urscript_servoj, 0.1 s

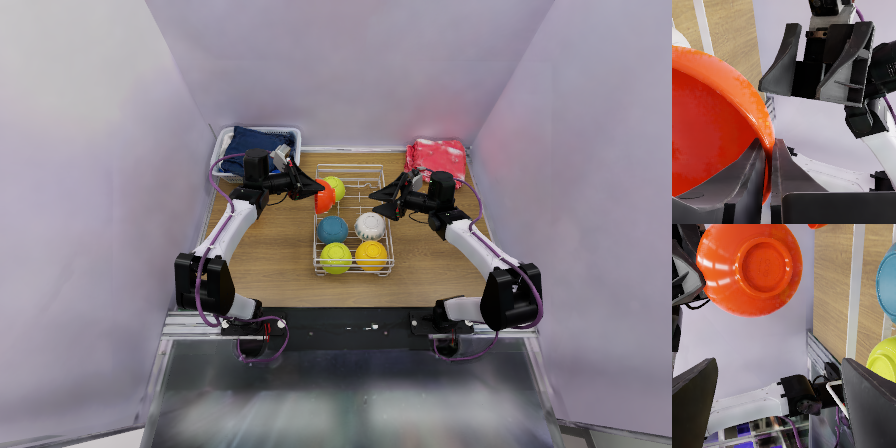R joints 12 76 49 6 -47 68, 313 -83 251, 46 85 -24, -2 -26 -97, 70. L joints -11 83 66 -6 52 -60, 340 86 288, 40 -88 -25, -8 -31 95, 6. Camera -165 49 952, 49 -1 -87, -1 -100 1
servoj([0.2132, 1.3251, 0.8587, 0.1080, -0.8280, 1.1893]) # right
rq_move(47) # right
servoj([-0.1856, 1.4514, 1.1531, -0.1087, 0.9140, -1.0442]) # left
rq_move(238) # left

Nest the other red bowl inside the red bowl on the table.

servoj([0.2191, 1.3425, 1.0099, -0.2967, -0.8354, 0.9015]) # right
servoj([-0.1184, 1.4585, 1.3298, -0.5463, 0.8078, -0.6845]) # left
rq_move(255) # left
